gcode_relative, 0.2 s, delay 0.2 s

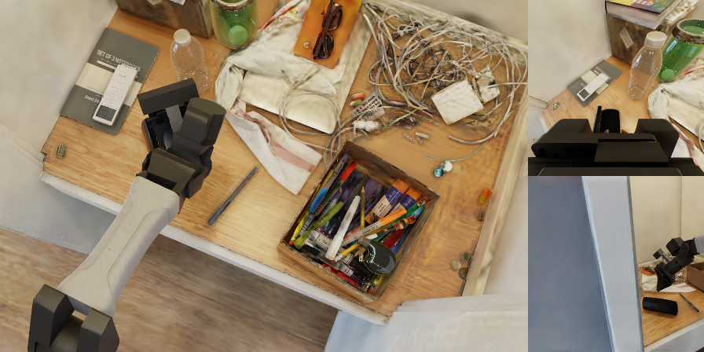R 570 99 99, 47 60 -64, 74 -67 -8, 25. Camera 360 -186 1007, 23 11 -97, 45 -89 0

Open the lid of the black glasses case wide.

G91 G1 X0.0 Y0.1 Z0.5 A-0.1 B-0.1 C0.3 S25.4
